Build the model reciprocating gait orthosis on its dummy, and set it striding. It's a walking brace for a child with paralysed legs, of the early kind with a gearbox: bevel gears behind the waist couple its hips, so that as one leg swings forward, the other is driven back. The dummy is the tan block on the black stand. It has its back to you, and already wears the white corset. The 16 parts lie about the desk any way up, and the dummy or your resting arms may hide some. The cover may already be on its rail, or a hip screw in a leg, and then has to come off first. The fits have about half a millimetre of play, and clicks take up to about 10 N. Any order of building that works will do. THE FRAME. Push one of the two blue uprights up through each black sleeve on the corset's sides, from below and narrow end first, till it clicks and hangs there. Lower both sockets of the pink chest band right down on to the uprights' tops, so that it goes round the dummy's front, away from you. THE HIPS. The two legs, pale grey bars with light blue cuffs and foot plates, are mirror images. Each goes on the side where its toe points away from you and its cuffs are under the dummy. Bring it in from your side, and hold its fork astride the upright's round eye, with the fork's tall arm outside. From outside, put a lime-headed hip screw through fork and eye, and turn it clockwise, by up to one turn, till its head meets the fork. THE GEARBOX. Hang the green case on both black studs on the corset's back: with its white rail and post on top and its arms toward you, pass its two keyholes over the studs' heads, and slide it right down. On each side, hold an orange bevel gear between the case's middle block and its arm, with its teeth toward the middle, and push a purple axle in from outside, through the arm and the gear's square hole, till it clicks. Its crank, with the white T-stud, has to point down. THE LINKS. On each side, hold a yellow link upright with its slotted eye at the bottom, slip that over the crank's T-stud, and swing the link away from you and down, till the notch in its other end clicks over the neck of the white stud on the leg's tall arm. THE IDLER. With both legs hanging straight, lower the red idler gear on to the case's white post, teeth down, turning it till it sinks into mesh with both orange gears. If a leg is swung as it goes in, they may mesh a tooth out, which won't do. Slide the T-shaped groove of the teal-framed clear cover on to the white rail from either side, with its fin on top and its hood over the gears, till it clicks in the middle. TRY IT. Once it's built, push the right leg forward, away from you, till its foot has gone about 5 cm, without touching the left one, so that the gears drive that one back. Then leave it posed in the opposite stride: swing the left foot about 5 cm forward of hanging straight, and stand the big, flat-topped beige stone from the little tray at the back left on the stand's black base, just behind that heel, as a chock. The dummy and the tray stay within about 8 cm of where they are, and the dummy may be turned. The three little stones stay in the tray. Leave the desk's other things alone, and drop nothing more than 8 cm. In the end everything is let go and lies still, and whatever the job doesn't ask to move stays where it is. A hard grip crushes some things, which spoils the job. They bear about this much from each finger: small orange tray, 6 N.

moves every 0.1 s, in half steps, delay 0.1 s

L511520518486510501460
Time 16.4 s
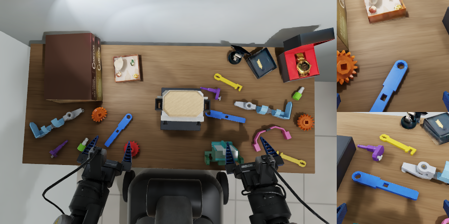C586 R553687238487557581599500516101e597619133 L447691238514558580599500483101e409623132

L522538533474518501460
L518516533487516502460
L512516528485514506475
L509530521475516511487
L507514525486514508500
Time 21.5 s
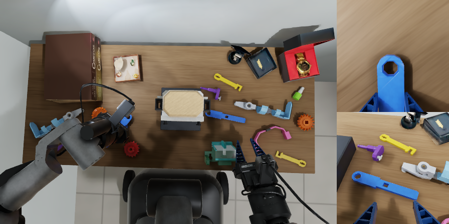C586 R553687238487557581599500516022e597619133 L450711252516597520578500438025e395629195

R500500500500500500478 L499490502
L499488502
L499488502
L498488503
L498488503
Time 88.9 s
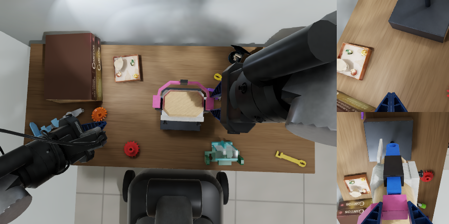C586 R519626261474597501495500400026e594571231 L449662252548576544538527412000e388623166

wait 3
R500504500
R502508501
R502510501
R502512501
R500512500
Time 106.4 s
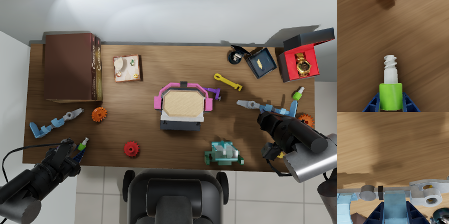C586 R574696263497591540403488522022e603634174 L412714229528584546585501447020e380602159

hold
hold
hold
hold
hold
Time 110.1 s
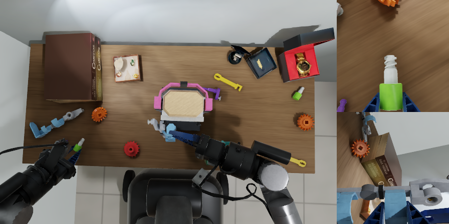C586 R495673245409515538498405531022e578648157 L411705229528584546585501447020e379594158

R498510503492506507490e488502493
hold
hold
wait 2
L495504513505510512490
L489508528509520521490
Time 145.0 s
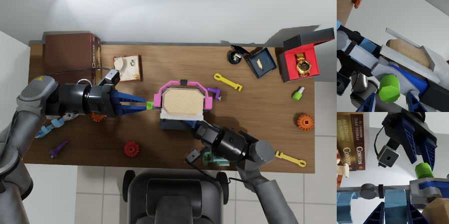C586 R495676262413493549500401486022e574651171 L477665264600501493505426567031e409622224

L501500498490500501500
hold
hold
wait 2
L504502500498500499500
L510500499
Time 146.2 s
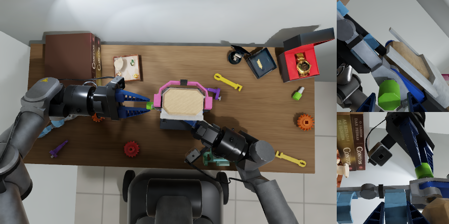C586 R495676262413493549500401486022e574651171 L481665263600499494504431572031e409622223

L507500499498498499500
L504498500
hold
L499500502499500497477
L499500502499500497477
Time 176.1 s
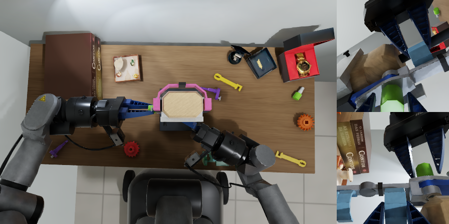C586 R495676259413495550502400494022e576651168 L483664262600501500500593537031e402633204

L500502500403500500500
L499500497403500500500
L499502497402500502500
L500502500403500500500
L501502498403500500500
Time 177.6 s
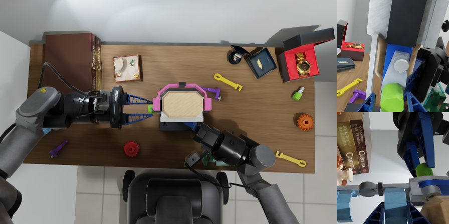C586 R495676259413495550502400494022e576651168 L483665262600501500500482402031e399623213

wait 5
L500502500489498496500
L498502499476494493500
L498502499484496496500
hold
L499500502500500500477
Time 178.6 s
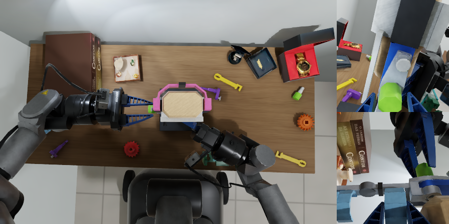C586 R495676259413495550502400494022e576651168 L483666261600498502501471404031e400624213

L500500500500500500477
L500500500500500500488
L500500500500500500488
L500500500500500500488
hold
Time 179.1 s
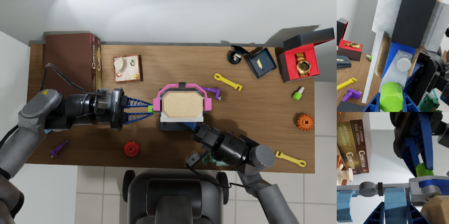C586 R495676259413495550502400494022e576651168 L483666261600498502501471404021e400623213

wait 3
L500500500501502503490
L501498503501504507490
L501498503529504505490
L502500501556502502490
L502500501562500501490
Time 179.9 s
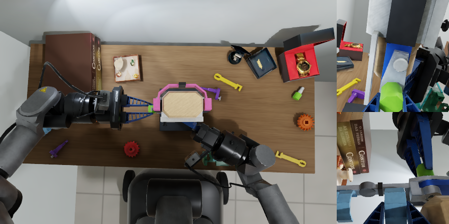C586 R495676259413495550502400494022e576651168 L483666262600500500500493400021e399623213

L502500501560500500490
L501500503562500501490
L501500503563500499490
L501500503563500499490
L502500501560500500490
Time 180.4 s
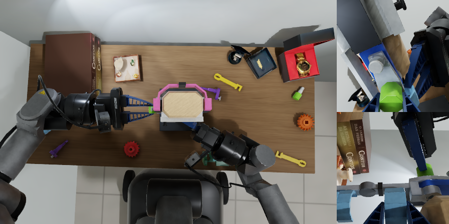C586 R495676259413495550502400494022e576651168 L483665262600500499499550413021e399625210

L502500501562500501490
L501500503562500501490
L501500503547500499490
L502500501532498500490
L502500501530498501490
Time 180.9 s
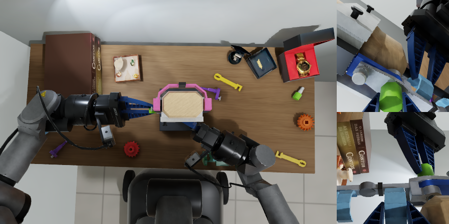C586 R495676259413495550502400494022e576651168 L483665262600501500499584446021e400628208

L502500501531500499490
L502500501531500499490
L502498501530500501490
L502498501530500501490
L502498501531500499490
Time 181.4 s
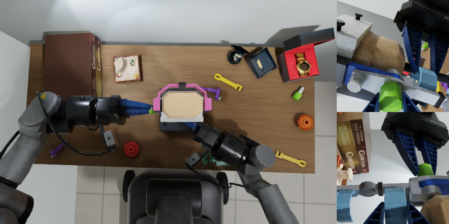C586 R495676259413495550502400494022e576651168 L483665262600501500499596472021e400629206

L502500501518500501490
Le497494505
hold
hold
hold
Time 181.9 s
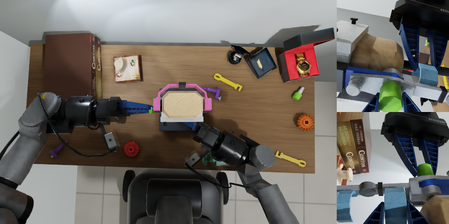C586 R495676259413495550502400494022e576651168 L483665262600501500499598479021e400629206

hold
L500500500500502500514
L500500500500502500511
L500500500500500500507
L500500500
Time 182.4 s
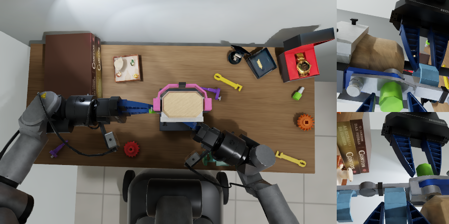C586 R495676259413495550502400494022e576651168 L484665263600501500499598480031e400629207

hold
hold
R500500500500500500519 L487500499
R500500500500500500519 L475500500
R500500500500500500513 L469500501
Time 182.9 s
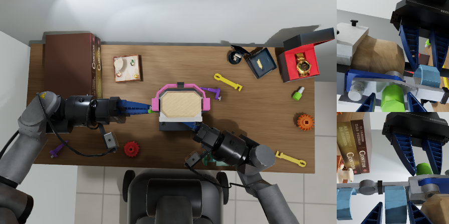C586 R495677259413496550501400495037e576651168 L481665262600501499499598479031e400629206

R501494503 L469500501
R501494503 L471500502
R499494502 L482500504
R508494498 L494498503
R516496493
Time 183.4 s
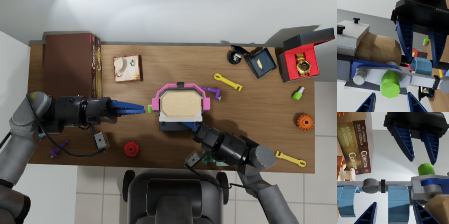C586 R496677259413496550501400494037e576650167 L476665262600501500499598479031e399628206

R521498491
R520502493
R519506495
R518508492
R518508492 Le496490507
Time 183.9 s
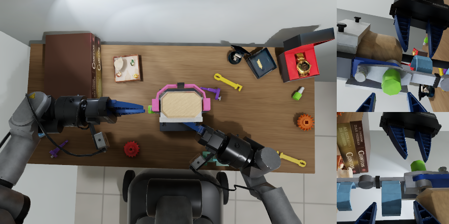C586 R499675257413494549503400493039e578649166 L476665262600501500499598479031e398628206

R516510493 Le497490510
R512512491 L499504497
R510512490
R512512491
R511510493
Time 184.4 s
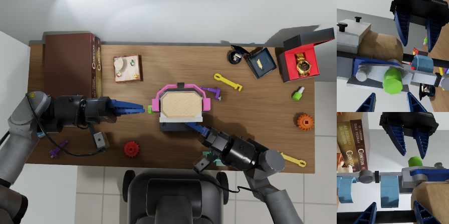C586 R502675256413494550503400493039e579649164 L476665262600501500499598479031e398627207

R511512493
R510512490
R510512490
R510512490
R511512493
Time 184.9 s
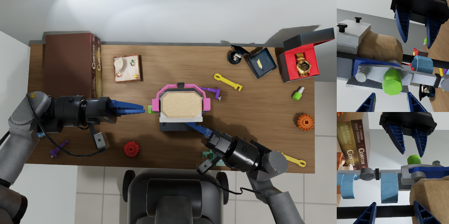C586 R504675254413494550503400493039e580648163 L476665262600501500499598479031e398627207

R511512493
R512512491
R509512492 Le498492508
R504512493 Le498492508
R502512497
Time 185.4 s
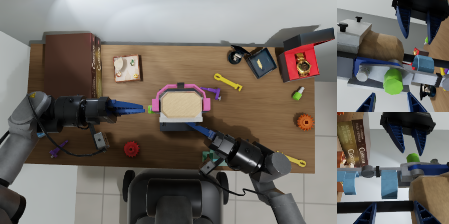C586 R506675254413494550503400493039e581648162 L476665262600501500499598480031e398626208

R502510497
R502510497
R502512497
R502510497
R501506498
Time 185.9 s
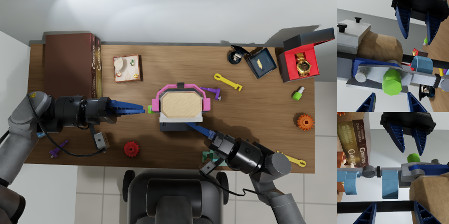C586 R506675253413495550502400494039e581648162 L476665262600501500499598479031e398626208

R499504497
hold
hold
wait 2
L484510512504488509508
L469520522508476518508
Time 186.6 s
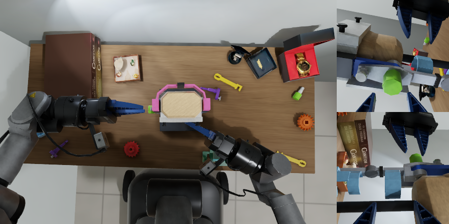C586 R506676253413495550502400494039e581648162 L475666264600504503497598481034e396624206

L459524520508474523505
L459524520507476525500
L455526518506478526500
L453526515508478527500
L450528511508480527500
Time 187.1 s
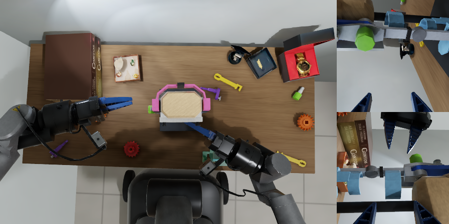C586 R506676253413495550502400494039e581648162 L463672270593526527478596485039e386616197

L449528508505480528500
L447528504504480530500
L444528501505482532500
L443528495505484532500
L443526491503486531500
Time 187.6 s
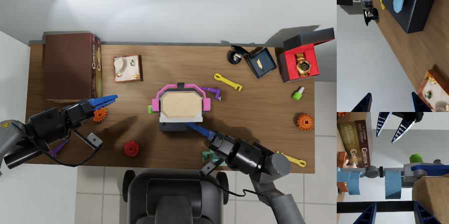C586 R506676253413495550502400494039e581648162 L449680272575548544454587484039e380605190

L441526487500486532500
L438528483500486532500
L439526477500486532500
L440526473499488534500
L440522468499488534500
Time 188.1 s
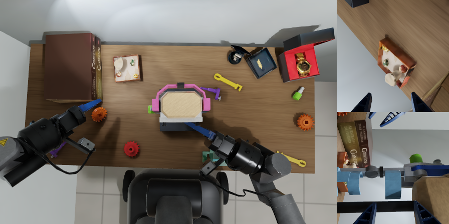C586 R506676253413495550502400494039e581648162 L432687268551568554432569477039e377594187

L441520466497488533500
L467512477497494517500
L467508477499494518500
L449514469498490529500
L465510473496494519500
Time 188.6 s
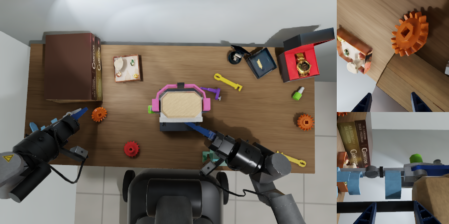C586 R506676253413495550502400494039e581648162 L419691261527578556419550469039e377585188

L466508474496494519500
L451510465496490528500
L467508470496492519500
L468504471496494516500
L460504468495494520500
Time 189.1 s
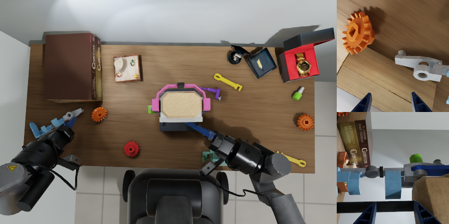C586 R506676253413495550502400494039e581648162 L409692254508583555414534462039e377581188

L463506468495492520500
L483504481497496510500
L488504484496498507500
L482502483497496510500
L482502483498496508500
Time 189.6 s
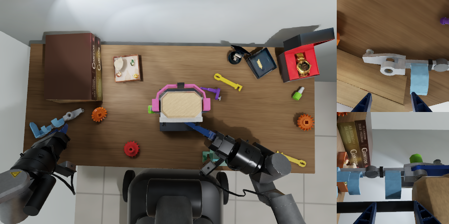C586 R506676253413495550502400494039e581648162 L402693248495585553412521457039e377580187

L487502486498496508500
L489502487498498508500
L497502489
L496502491499498502500
L493502492498498503500
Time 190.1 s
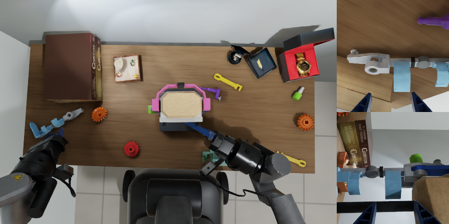C586 R506676253413495550502400494039e581648162 L398693246489585551412516455039e377580187

L493502492498498503500
L495502493498498503500
L498502495
L504502498
L505500498
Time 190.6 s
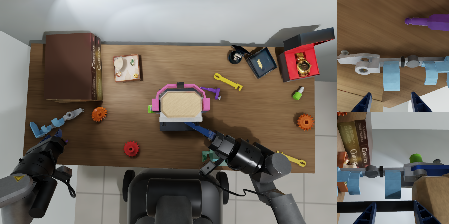C586 R506676253413495550502400494039e581648162 L397693244486585550412512454039e377581187

L503500499
hold
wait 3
L499520511
L495536520
L497530517
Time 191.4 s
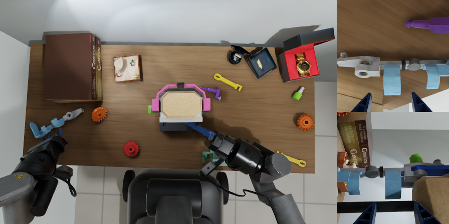C586 R506676253413495550502400494039e581648162 L396697246486586550412513454039e377583188

L497522514499498502500
L497522514
L497520514
L497518510
L499514506
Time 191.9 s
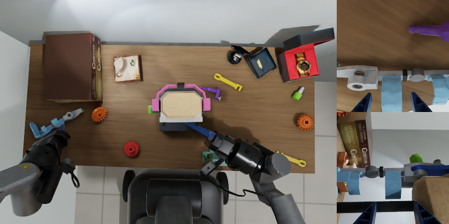C586 R506676253413495550502400494039e581648162 L395702249485586549412512453039e378589190

L499510506e504502518
L499510506e504500518
L500508509
L501508507
L501510507
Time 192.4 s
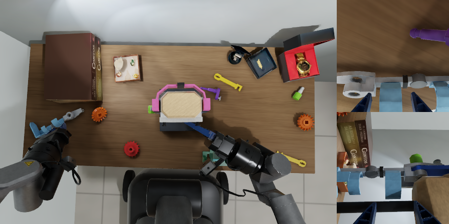C586 R506676253413495550502400494039e581648162 L395705251485586549412512453039e378591192

L500508504
hold
hold
L502500501498500499469
L502500501498500499469
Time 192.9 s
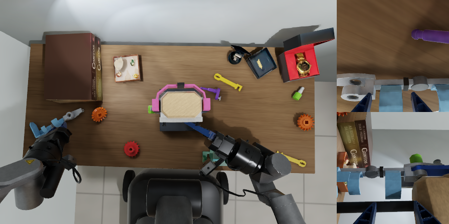C586 R506676253413495550502400494039e581648162 L395706251485586549412512453027e378592193

L499500502500500500482
L500500500500500500487
L501500498500500500487
L501500498500500500487
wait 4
L500486500
L500472500
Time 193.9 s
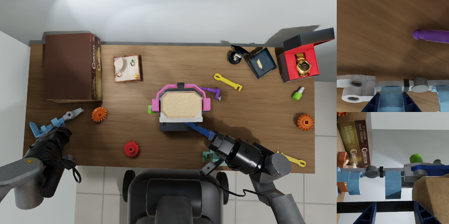C586 R506676253413495550502400494039e581648162 L395705251486586549412512453022e378590193

L496458502
L498450503
L500468504
L502488505
hold
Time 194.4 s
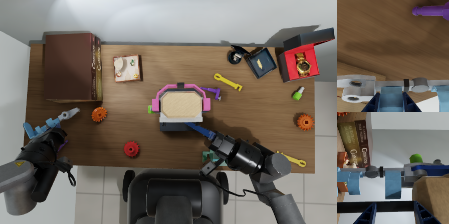C586 R506676253413495550502400494039e581647162 L395697251485586549412512453022e378584191

hold
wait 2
R510506506494504499500
R521510512489506499500
R524510511489506499500
R523508513489508499500
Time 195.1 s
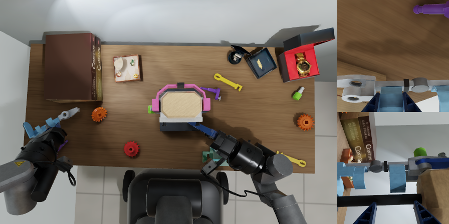C586 R509678255415499553501400500039e582647161 L395697251485586549412512453022e378584191

R521506512490508501500
R520506509490506501500
R520506509491506500500
R518504508494504499500
R516502509495504502500
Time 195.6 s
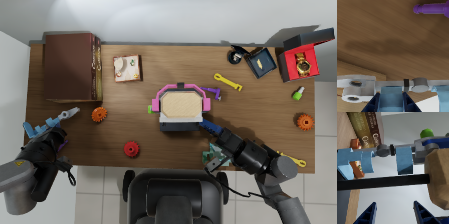C586 R513680257418504557501400509039e584646160 L395697251485586549412512453022e378584191

R516502509495506502500
R512502507
R510502506497502501500
R512502507496504500500
R512502507496504500500
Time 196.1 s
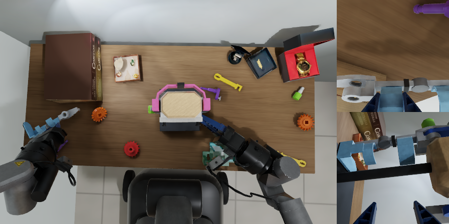C586 R516681258420506560502401513039e585645160 L395697251485586549412512453022e378584191

R510498503497502501500
R511500504497502501500
R512500507496504500500
R512502507495504502500
R510500503
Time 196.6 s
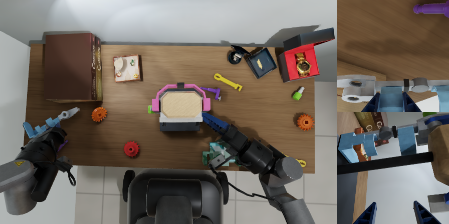C586 R518681260421508561503401516039e587644159 L395697251485586549412512453022e378584191

R511502504497504501500
R512502507496504500500
R510500506
R509500505497502501500
R505500503
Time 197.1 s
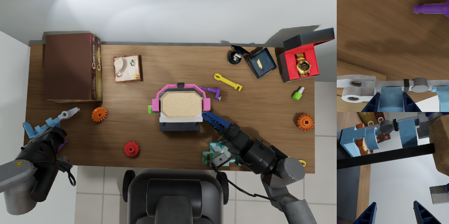C586 R521682260423510563503402519039e587644159 L395697251485586549412512453022e378584191

R503498502
R502496501
hold
hold
R508500507497504501500e500500500
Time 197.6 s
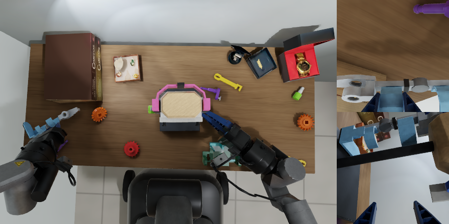C586 R521682260423510563504402520039e588643159 L395697251485586549412512453022e378584191

R522502517491510504500e504498500
R540504532483518509500e509494500
R559508542477526512500e516490500
R578510549471534515500e519488499
R593512551466540520500e523484497
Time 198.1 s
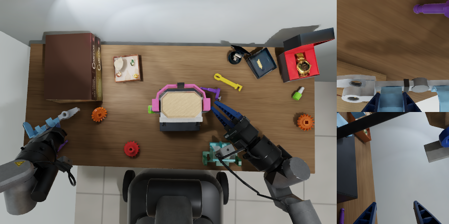C586 R533684269436516575519408535039e591642159 L395697251485586549412512453022e378584191

R605514550463546525500e524482498
R613518544461550528500e526480499
R618520535463552529500e526480499
R618522523463554532500e526478499
R616524511465554533500e526478499
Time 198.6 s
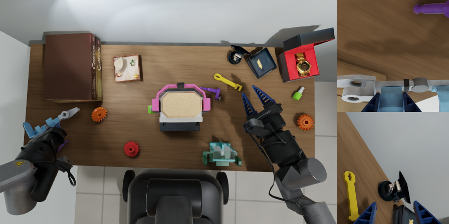C586 R564690280470533589562436545039e597637159 L395697251485586549412512453022e378584191

R608524499468552532500e523478499
R601522493473552528500e523478499
R587520485478548527500e521480500
R571516480481540521500e518482501
R557514480484532516500e513486501
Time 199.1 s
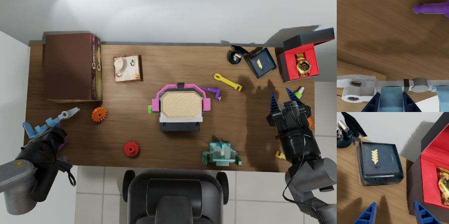C586 R589696278500551586592466521039e602632159 L395697251485586549412512453022e378584191

R540508486490524513500e511490501
R524506491495514509500e506494501
R509502496498504503500e503498499
hold
hold
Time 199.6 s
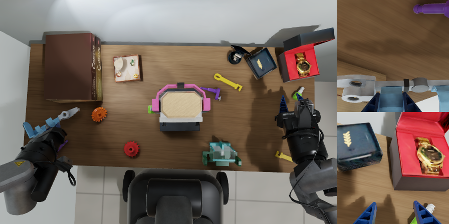C586 R595697275506556583596474511039e604631159 L395697251485586549412512453022e378584191

hold
hold
R508504498499514506494
R518510496495526513494
R513508498496520511500e500504509
R511502501499518511500e500504509
